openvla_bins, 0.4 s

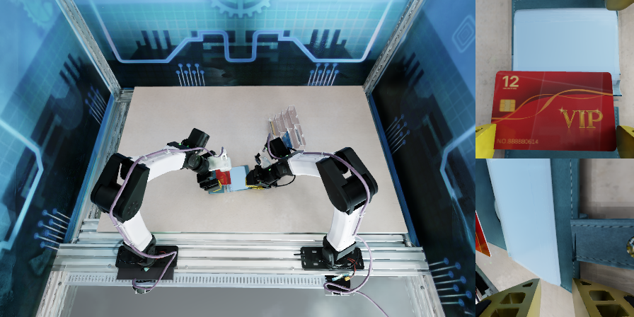R 47 101 1018, -67 43 61, 74 29 62, 22. L -78 62 1017, 49 36 80, 14 87 -47, 84. Camera 953, -1 -50 -87

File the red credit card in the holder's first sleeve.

128 128 128 128 128 128 59 128 129 129 128 128 127 200
